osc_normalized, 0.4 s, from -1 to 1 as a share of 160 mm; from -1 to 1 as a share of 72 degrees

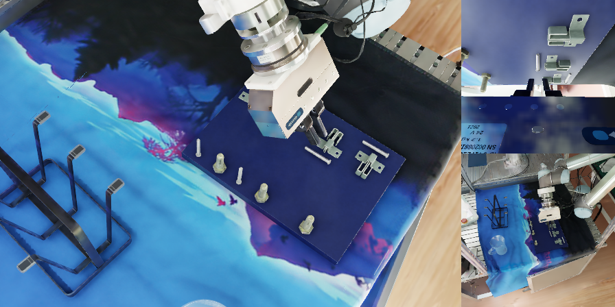R 287 242 69, -6 64 -77, -100 -9 0, 12. Camera 704 390 725, -39 -30 -87, -68 73 5

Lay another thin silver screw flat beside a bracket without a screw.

[0.254, -0.126, 0.083, 0.002, -0.001, -0.026, 0.64]
